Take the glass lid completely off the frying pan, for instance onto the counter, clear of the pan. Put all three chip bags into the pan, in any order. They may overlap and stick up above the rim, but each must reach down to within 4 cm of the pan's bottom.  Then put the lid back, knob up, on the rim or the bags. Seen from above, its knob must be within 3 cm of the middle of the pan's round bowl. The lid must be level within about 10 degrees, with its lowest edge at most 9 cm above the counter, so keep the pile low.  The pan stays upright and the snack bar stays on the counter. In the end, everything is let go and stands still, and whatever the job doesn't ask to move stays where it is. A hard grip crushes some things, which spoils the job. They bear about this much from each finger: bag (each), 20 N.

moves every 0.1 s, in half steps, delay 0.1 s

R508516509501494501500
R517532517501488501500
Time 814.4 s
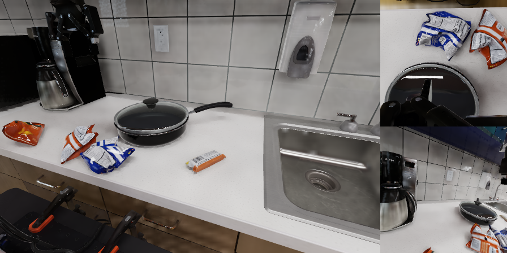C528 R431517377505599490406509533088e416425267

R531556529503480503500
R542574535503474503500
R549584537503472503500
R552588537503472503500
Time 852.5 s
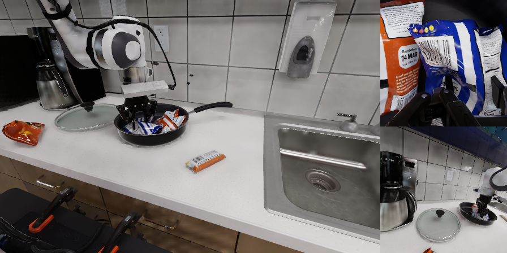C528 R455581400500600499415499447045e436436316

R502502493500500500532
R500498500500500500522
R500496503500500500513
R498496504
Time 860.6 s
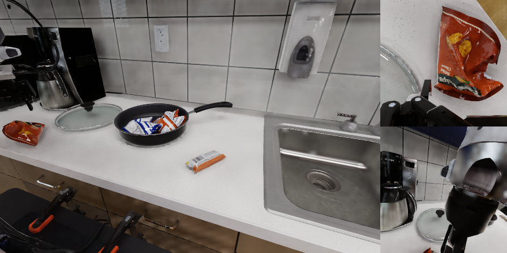C528 R353565394496599513412503452088e421434314

R484532509497500505500
R484532509497500505500
R484530509497500505500
R485524508497500505500
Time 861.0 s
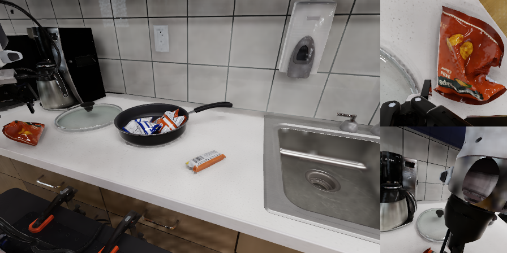C528 R353568394496599513412503452088e421435316

R485520508497500505500
R485516508497500505500
R485514508
R487514506
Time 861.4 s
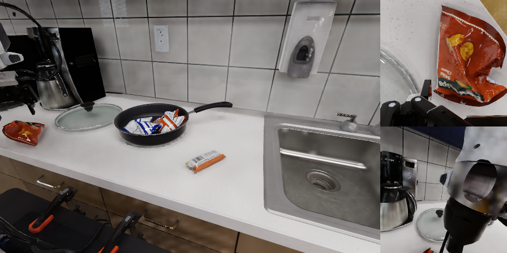C528 R353569394495599513412502453088e421436317

R486514505
R488514505
R490512504
R494506502
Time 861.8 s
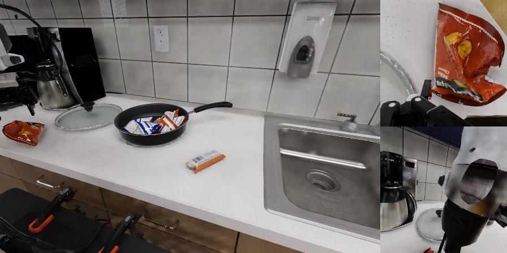C528 R352570395494599513412501452088e422437319

hold
hold
R501496499
R503496497
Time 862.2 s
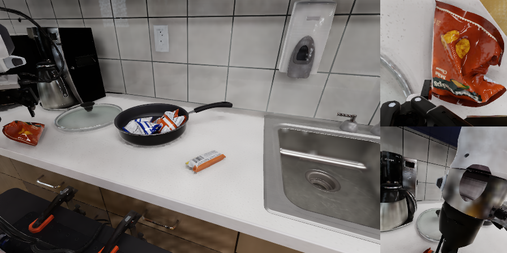C528 R351571395493599512412499452088e422438321

R503496497
R504496499
R504496499
R504496499
R504496499
R504496499
R504496499
R504498499
R504500496
R503502495
R503502495
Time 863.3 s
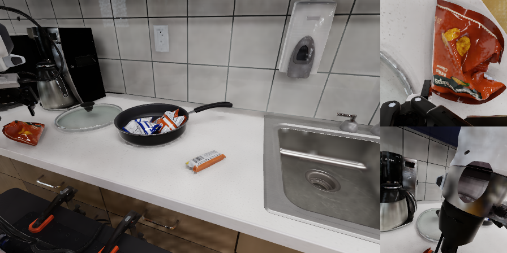C528 R351570395493599512412500452088e422437320

R503502495
R502502496
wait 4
R497516505
R494534508500498500500
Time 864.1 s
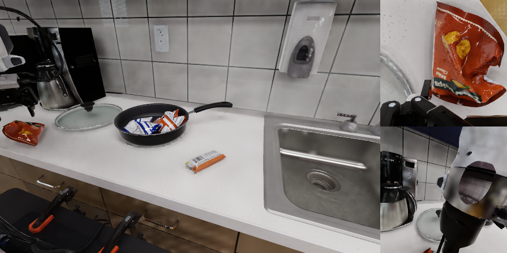C528 R351571395494599512412500452088e422437320

R492554512
R485572513
R482570513497498505500
R478562514497498505500
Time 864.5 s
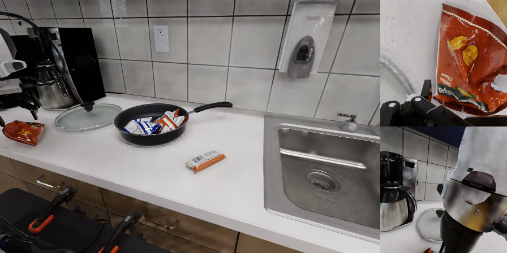C528 R352576395496599514412503452088e421439323

R479544516497498505500
R479530516
R481520514
R484516515
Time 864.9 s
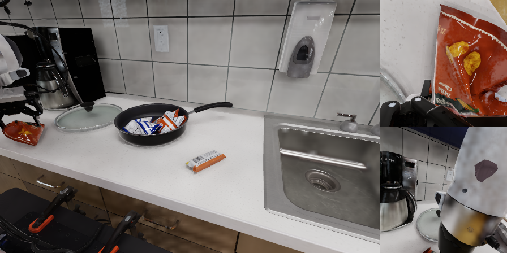C528 R352580395495599513413502451088e421442327

R485516513
R487516512
R487516509497500503460
R490514506497500503460
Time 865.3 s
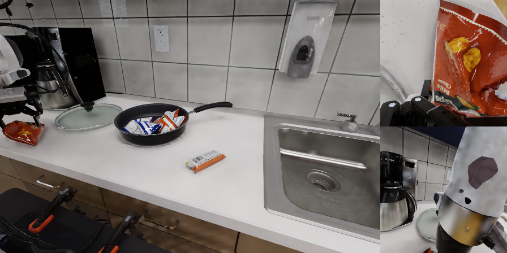C528 R351581396494599513413501451087e421443328

R493508504499500501460
R497504503500500500467
R500498500500500500477
R501496499500500500487
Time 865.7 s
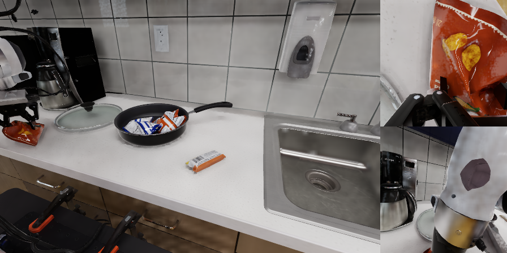C528 R350583397493599512413500451050e421445330

R504474496
R506454492
R511410485
R518370478
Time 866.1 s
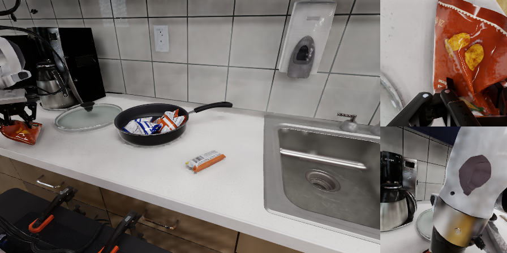C528 R348581398492599512413498452042e422444329

R541360477500502494500
R561368472502502490500
R589410477501516489500
R609448484501528489500
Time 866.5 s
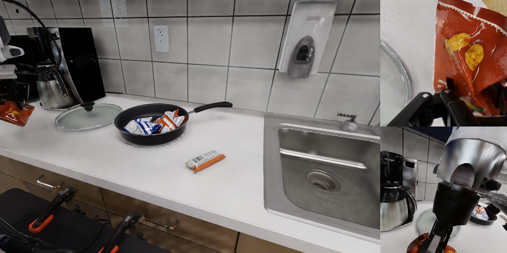C528 R348562399489599512411496454042e423436318

R621480492499536490500
R622494499498538491500
R617498503499540493500
R613498507499542496500
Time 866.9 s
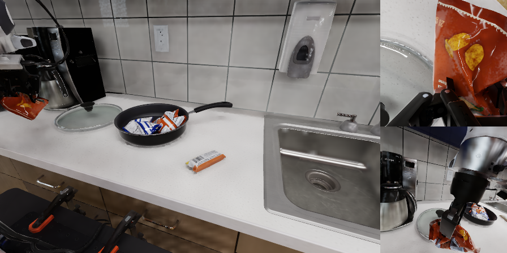C528 R362558400493599513405498470042e423431309

R610498506499544496500
R609496508500544494500
R607496509500544494500
R606494508502544496500
